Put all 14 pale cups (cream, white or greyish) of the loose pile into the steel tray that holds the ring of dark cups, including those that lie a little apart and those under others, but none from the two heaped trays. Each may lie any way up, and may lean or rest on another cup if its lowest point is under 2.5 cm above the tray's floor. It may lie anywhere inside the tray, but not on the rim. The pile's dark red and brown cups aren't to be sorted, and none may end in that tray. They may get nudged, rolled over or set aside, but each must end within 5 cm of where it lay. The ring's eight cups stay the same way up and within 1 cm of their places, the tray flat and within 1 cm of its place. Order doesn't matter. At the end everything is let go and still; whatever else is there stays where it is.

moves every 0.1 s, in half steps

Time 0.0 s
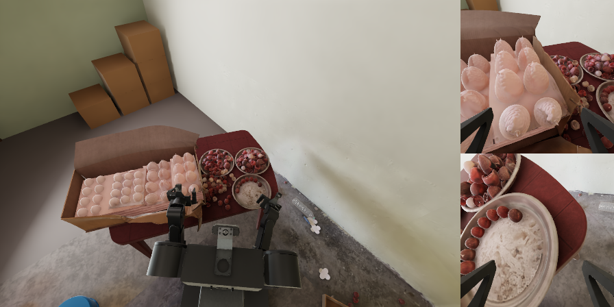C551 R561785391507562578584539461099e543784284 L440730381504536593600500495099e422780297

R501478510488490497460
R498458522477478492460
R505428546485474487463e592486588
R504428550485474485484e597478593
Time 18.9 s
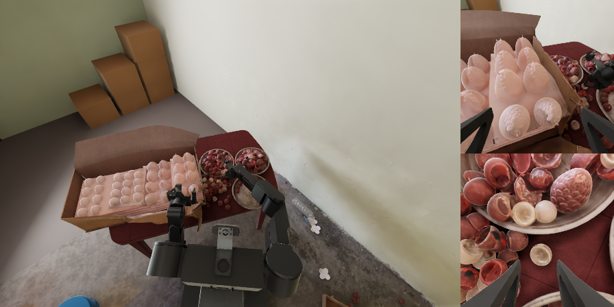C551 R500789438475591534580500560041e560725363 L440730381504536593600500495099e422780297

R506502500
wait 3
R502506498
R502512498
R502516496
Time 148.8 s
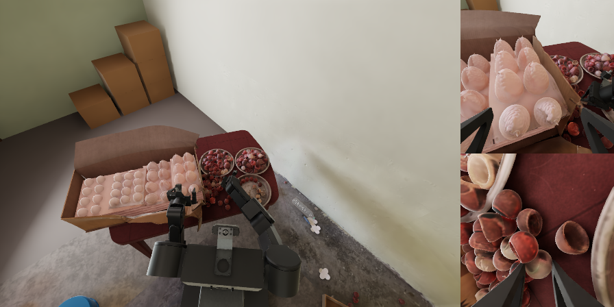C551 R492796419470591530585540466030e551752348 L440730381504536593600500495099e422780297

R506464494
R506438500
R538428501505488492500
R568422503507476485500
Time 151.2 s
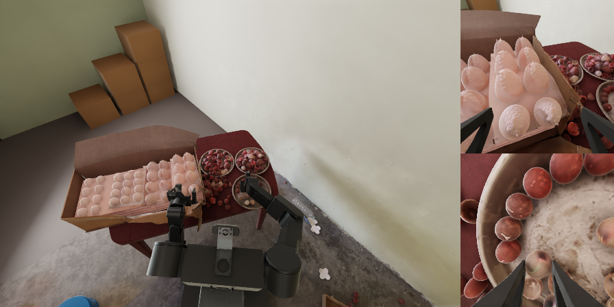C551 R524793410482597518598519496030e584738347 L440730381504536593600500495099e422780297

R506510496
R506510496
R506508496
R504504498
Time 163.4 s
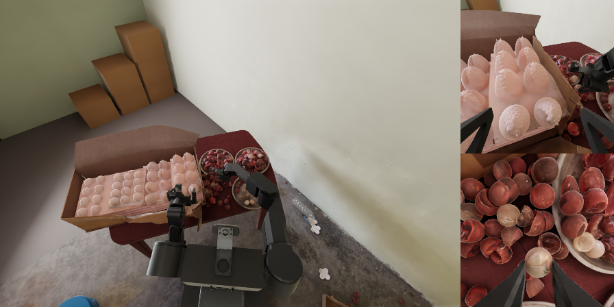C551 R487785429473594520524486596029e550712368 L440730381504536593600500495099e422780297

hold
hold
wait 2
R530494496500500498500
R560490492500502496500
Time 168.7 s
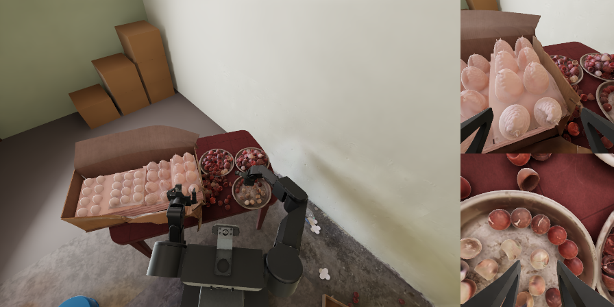C551 R527785421477596515519489597041e583712360 L440730381504536593600500495099e422780297

R453480489501486510500
R441484490503486512500
R425482485503482516500e480514505
R417482482503480516500e474518506
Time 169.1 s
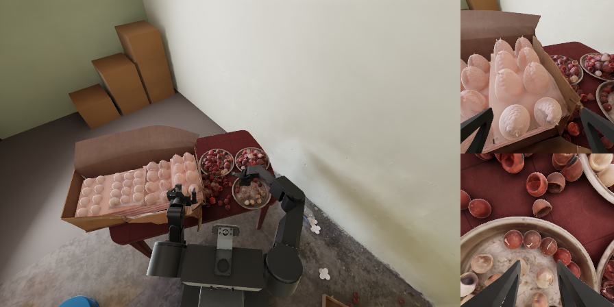C551 R519783420470594514512489599041e580712361 L440730381504536593600500495099e422780297

R430490481501486514500
R436496476499484512500
R432494479499482514500
R422492479501482516500
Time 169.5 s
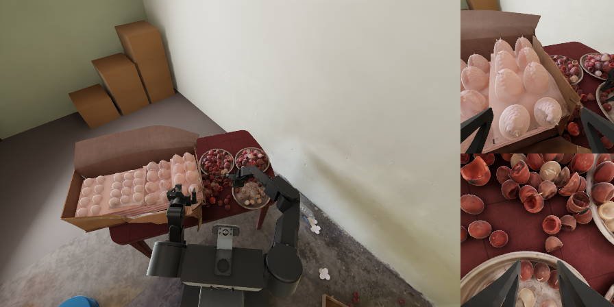C551 R502781416458590510499489599041e574714362 L440730381504536593600500495099e422780297

R441494486501488512500
R451498485499488510500
R445498486499486514500
R433496485499486514500
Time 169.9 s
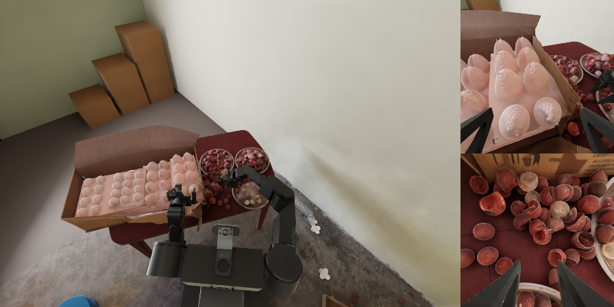C551 R490780413449586505489488599041e568715364 L440730381504536593600500495099e422780297

R445498486499488510500
R461508491499492508500
R474516498500496506500e478520500
R478520496498496504500e480520497
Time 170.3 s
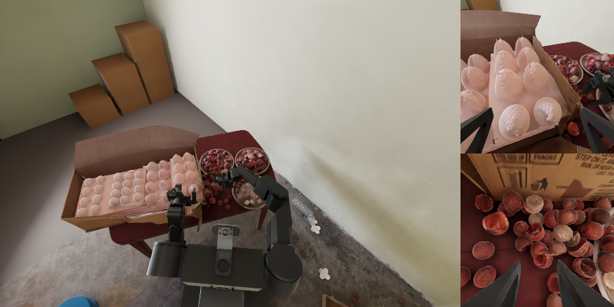C551 R482782411445584502482486597041e562716365 L440730381504536593600500495099e422780297

R473514492496498506500
R482508497498498504500
R486506499
R490508501500500502500
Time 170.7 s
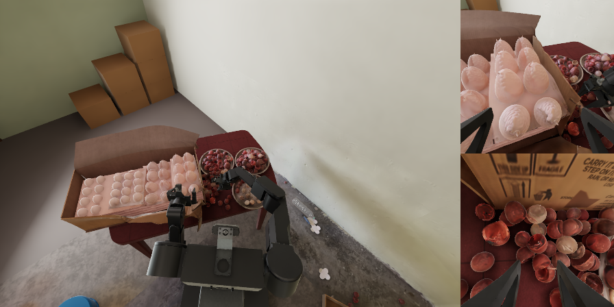C551 R479783411443582500481486597041e559718365 L440730381504536593600500495099e422780297

R488508497500498504500
R486510495
R490510495498498502500
R494508494
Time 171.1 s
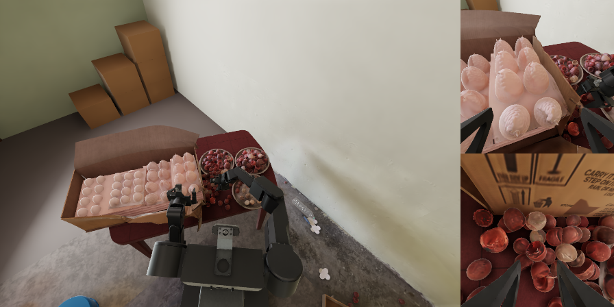C551 R476784410441581500479486597041e557718366 L440730381504536593600500495099e422780297

R500506498
R502504500
R502504498
R500504498
hold
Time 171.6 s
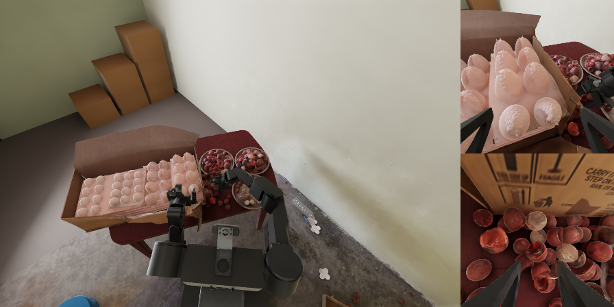C551 R476784410441581499480486597041e557719366 L440730381504536593600500495099e422780297

hold
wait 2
R498504496500500500495
R495510492500500500495
R493512490
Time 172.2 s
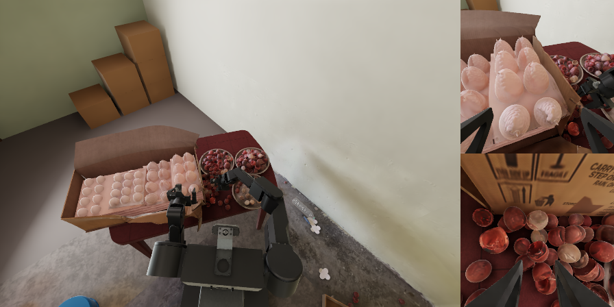C551 R476785410441581499480486597037e557719365 L440730381504536593600500495099e422780297

R491512493
R490510497
R488508499
R494512500
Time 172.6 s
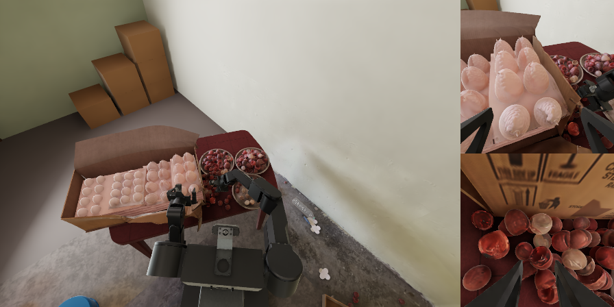C551 R474788409441581499479486597037e555721365 L440730381504536593600500495099e422780297

R496516502
R496516502
R494514502
R494512502
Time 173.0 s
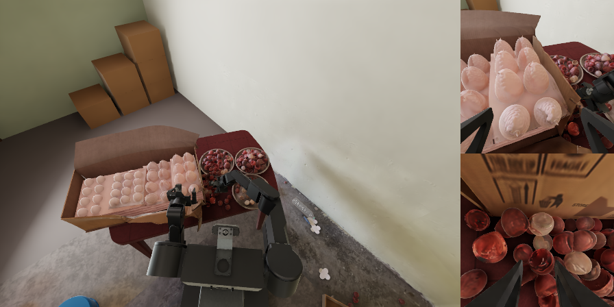C551 R473790409441581499479486597037e553721365 L440730381504536593600500495099e422780297

R496510502
R496508502
R496508502
R496508504
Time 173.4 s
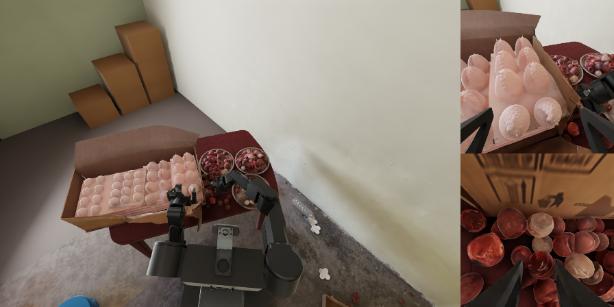C551 R472792409441581499479486597037e551722365 L440730381504536593600500495099e422780297

R496508502
R498508504
R498506502
hold
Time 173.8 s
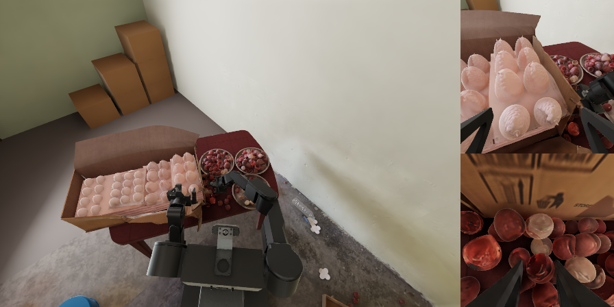C551 R472793410441581499479486597037e549722365 L440730381504536593600500495099e422780297

hold
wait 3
R502502502500500500495
R502502500500500500495
R502502500500502498492
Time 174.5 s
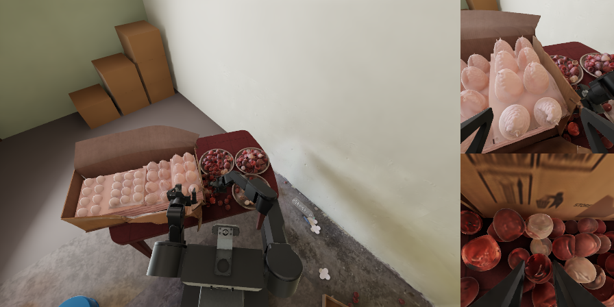C551 R472794410441580499479486597031e549722365 L440730381504536593600500495099e422780297

R500498500500500500492
R502500498500500502492
R502500498500500500495
R502500498500500500495
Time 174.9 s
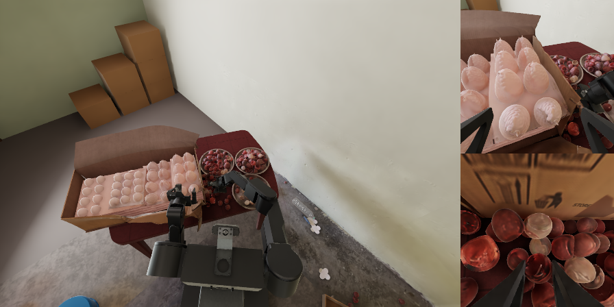C551 R472794410441581499480486597030e549722365 L440730381504536593600500495099e422780297

R506498500500500502506
R512498501
R518498503
R522500504
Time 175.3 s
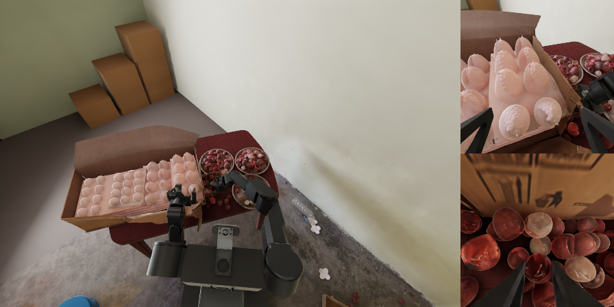C551 R472793410440580499480486597030e550722365 L440730381504536593600500495099e422780297

R526500504
R526500504
R526502502
R526504500
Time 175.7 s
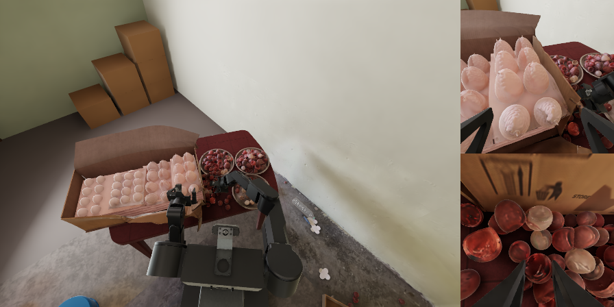C551 R474793410440580499480486597030e552722365 L440730381504536593600500495099e422780297

R526504500
R522506500
R518506501
R516506501
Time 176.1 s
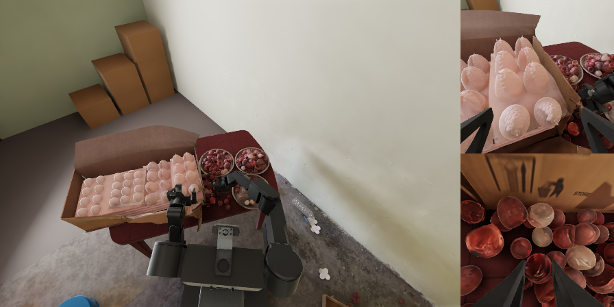C551 R475793410439580499480486597030e553722365 L440730381504536593600500495099e422780297

R516506501
R516506501
R516506501
R514506501
R510506501
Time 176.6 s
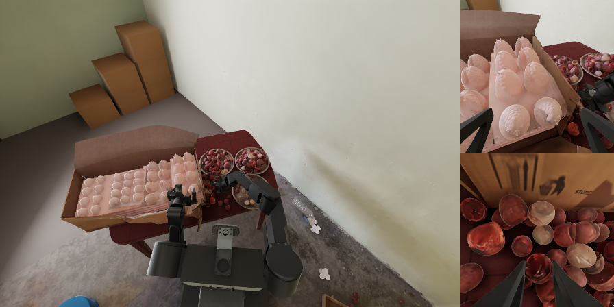C551 R476793410440580499479485597030e554722365 L440730381504536593600500495099e422780297

R508506501
R506504500
R504504500
R504504500498500498514
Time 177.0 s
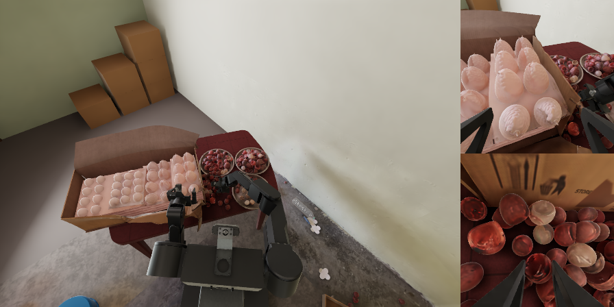C551 R476793410440580499479485597032e554722365 L440730381504536593600500495099e422780297

R504504500498500498511
R504504502500500498507
R504506502
R504506502
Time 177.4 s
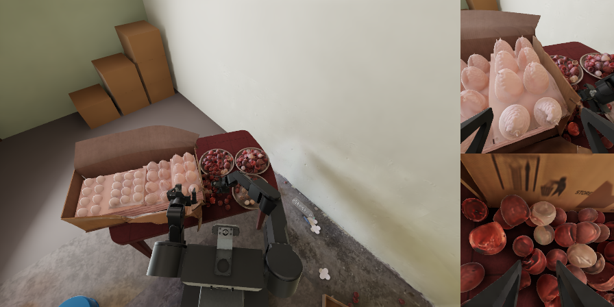C551 R476793410439580499479485597040e554722365 L440730381504536593600500495099e422780297

R504506502
R513472509
R519438517
R505436520490514503500
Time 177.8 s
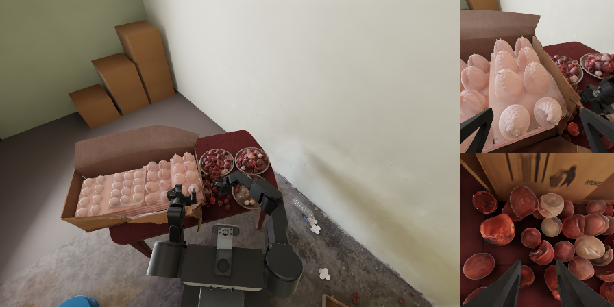C551 R480792408443582496481491598040e556722365 L440730381504536593600500495099e422780297

R476438524485528509500
R449448514483528513500
R444462500479526514500
R441472488475524512500
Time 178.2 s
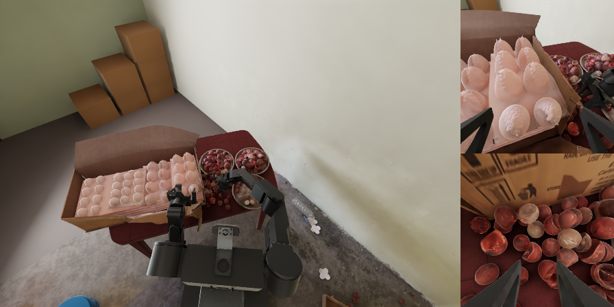C551 R479786412440580499502503600040e559723364 L440730381504536593600500495099e422780297

R433468489477524512500
R429462491479524514500
R427458485479522516500
R429462483477522516500
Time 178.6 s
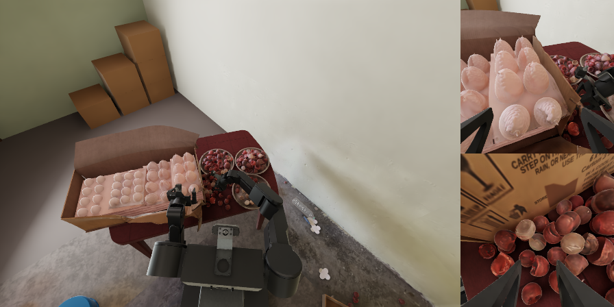C551 R474785411437578498527524593040e558730361 L440730381504536593600500495099e422780297

R431462483479520516500
R441464488489510513500
R447470490497502512500e476512498
R451476493497502510500
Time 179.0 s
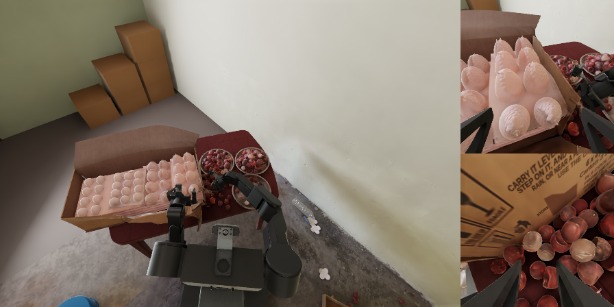C551 R469785410434575498536534587040e557733360 L440730381504536593600500495099e422780297

R451484491497502508500
R453486493497502508500
R456484495497502508500
R460486497497504508500
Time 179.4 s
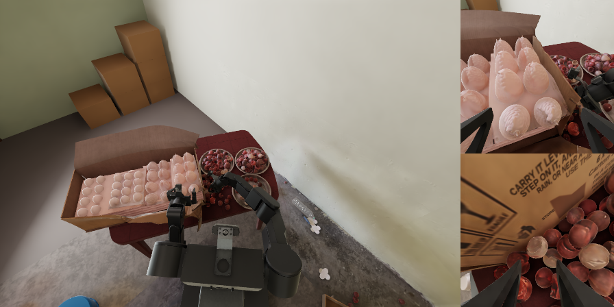C551 R467786409433575498538536585040e555735359 L440730381504536593600500495099e422780297

R464484499497502508500
R468480500498500506500
R468476502500500506500
R468472502501500508500
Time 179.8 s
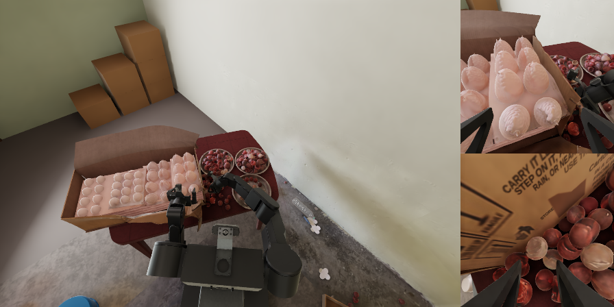C551 R466787408433575498539537584040e554736359 L440730381504536593600500495099e422780297

R468472500501498508500
R468472500501498508500
R476480502
R490484507
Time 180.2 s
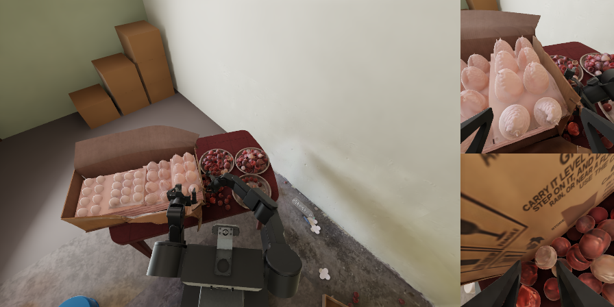C551 R462785407431573497537539584040e552736359 L440730381504536593600500495099e422780297

R499492508
R501492508
R498492506
R498490504
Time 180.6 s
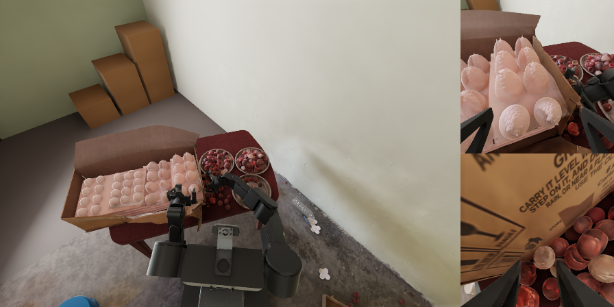C551 R463785408431573497538539584040e552736359 L440730381504536593600500495099e422780297

R498494502
hold
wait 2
R494502496500500500495
R492506495500500500495
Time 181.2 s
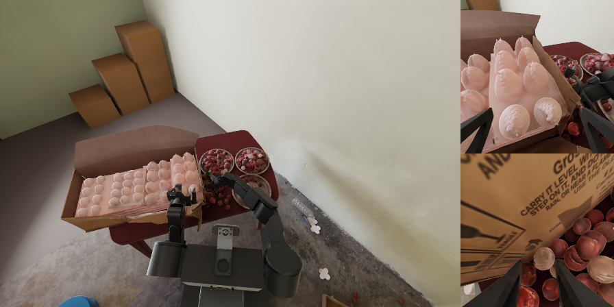C551 R462784408431572497537539584037e552736359 L440730381504536593600500495099e422780297

R491508493
R496516494
R500522494
R502528496
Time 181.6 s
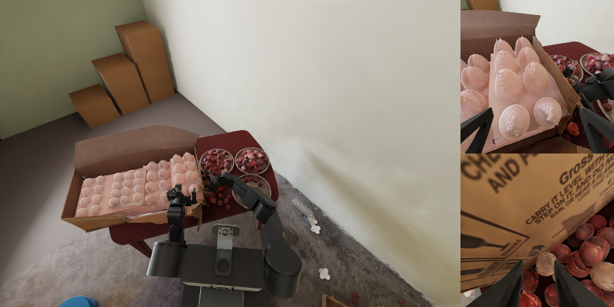C551 R460784409429571498537539584035e551736359 L440730381504536593600500495099e422780297

R504532496
R504534494
R503534492
R503536492
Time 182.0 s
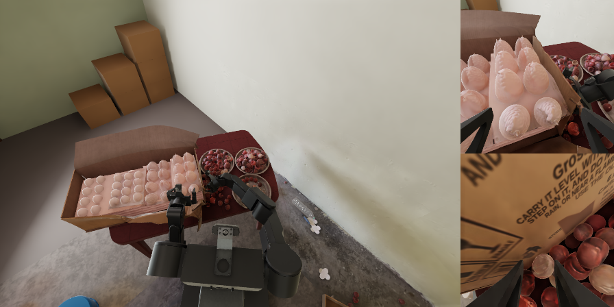C551 R460786409429571498537539584035e550736359 L440730381504536593600500495099e422780297

R503538490
R503534490
R503532490
R503534490
